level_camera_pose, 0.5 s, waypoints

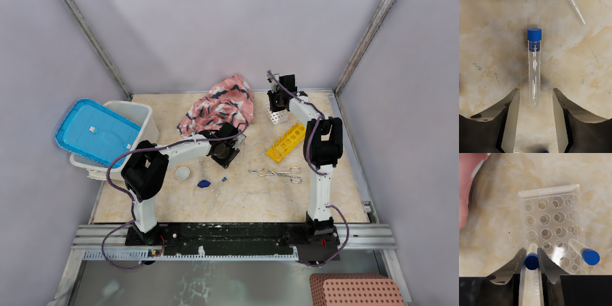R 186 787 688, -22 72 66, 95 0 32, 11. L -51 833 414, 23 93 27, 74 1 -67, 36. Camera 859, -3 87 48, 100 3 0
R547697422478572566595500532011 L487708353523593527574501433036

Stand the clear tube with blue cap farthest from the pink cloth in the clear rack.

R546696423478572566595500532026 L486713353521595524574500433000
